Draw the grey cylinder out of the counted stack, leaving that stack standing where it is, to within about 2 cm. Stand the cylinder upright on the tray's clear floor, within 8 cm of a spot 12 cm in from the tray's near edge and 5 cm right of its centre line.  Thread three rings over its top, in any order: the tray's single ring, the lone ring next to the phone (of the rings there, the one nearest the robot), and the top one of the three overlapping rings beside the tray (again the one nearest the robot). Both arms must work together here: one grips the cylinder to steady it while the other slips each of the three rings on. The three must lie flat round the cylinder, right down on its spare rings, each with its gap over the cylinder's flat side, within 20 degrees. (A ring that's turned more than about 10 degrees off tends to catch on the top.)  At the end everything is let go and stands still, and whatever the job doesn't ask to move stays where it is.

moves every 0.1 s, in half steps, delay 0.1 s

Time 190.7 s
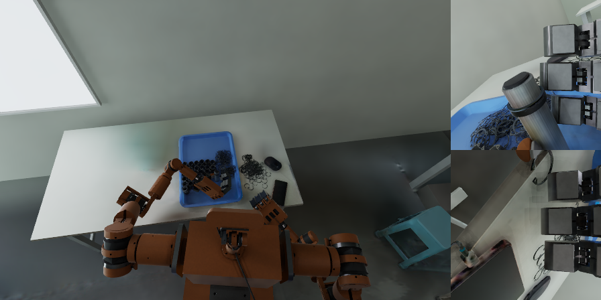C555 R549845381504590543485543411028e611799265 L485830429523511597596480479025e396778355

R499502498
R499502496
R500500494
hold
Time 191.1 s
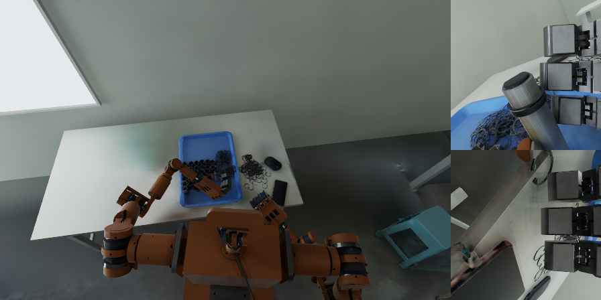C555 R549845381504590543485543411028e611799265 L485830429523511597596480479025e396778355

hold
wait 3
R500502500504500499500
R500502500509500498500
R498502499509500498500
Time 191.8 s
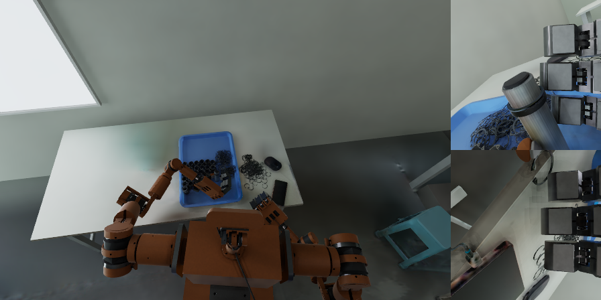C555 R549845380504589545486545412028e611799264 L485830429523511597596480479025e396778355

R496502499511500499500
R496500499508500500500
hold
hold
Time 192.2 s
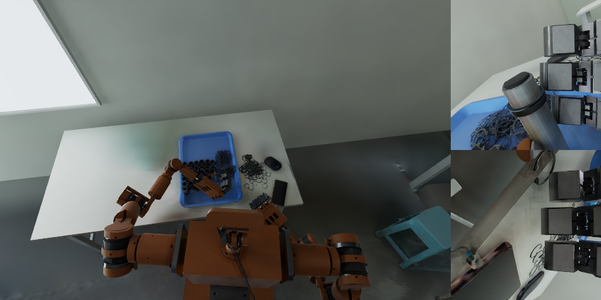C555 R549845380505587550486550414028e610799265 L485830429523511597596480479025e396778355

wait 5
R500498500
R500496500504500499500
R499494502511500497500
R498496499507500498500
hold
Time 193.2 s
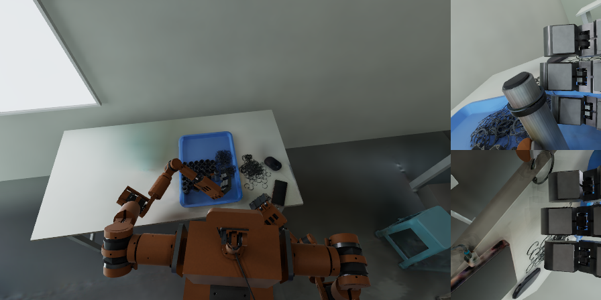C555 R549845380506584553486554417028e609800266 L485830429523511597596480479025e396778355

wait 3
R499500502
hold
R499500502500500500507
R501500504500500500507
hold
